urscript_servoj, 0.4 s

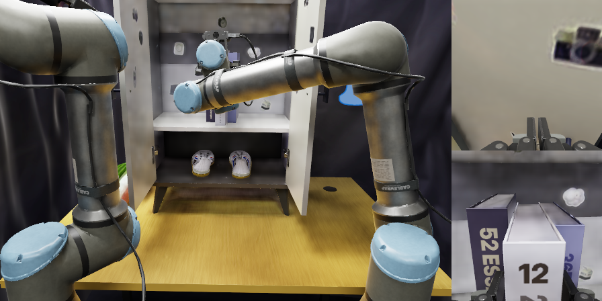R joints -30 -105 -90 -4 26 17, 640 3 543, 99 -10 -12, -10 -99 1, 55. L joints -42 -90 -48 -175 45 142, 398 316 668, 20 -84 -50, -97 -23 0, 6. Camera -560 -1 585, 96 -1 -28, -1 -100 1
servoj([-0.5185, -1.8347, -1.5754, -0.0699, 0.4527, 0.3012]) # right
rq_move(96) # right
servoj([-0.7359, -1.5673, -0.8317, -3.0478, 0.7773, 2.4815]) # left
rq_move(236) # left

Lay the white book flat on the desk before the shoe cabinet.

servoj([-0.5158, -1.8343, -1.5755, -0.0733, 0.4495, 0.3035]) # right
rq_move(254) # right
rq_move(237) # left
